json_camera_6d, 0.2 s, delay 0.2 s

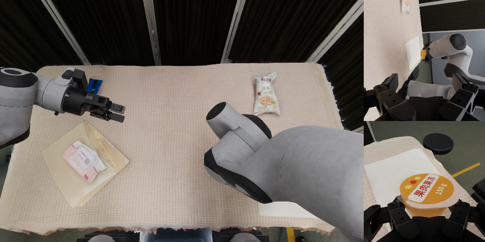R 298 180 728, 63 64 44, -52 77 -37, 63. L -178 -19 644, 94 28 20, 27 -27 -92, 85. Camera 873, 0 -37 -93
{"right": {"position": [0.298, 0.180, 0.728], "rotation": [0.578, -0.006, -0.816, -0.517, 0.772, -0.371], "gripper": 0.063}, "left": {"position": [-0.178, -0.019, 0.644], "rotation": [0.206, -0.922, 0.329, 0.274, -0.268, -0.923], "gripper": 0.085}}

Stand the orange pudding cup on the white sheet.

{"right": {"position": [0.398, 0.216, 0.773], "rotation": [0.235, -0.184, -0.954, -0.609, 0.737, -0.292], "gripper": 0.023}, "left": {"position": [-0.183, -0.016, 0.645], "rotation": [0.198, -0.912, 0.360, 0.286, -0.297, -0.911], "gripper": 0.085}}
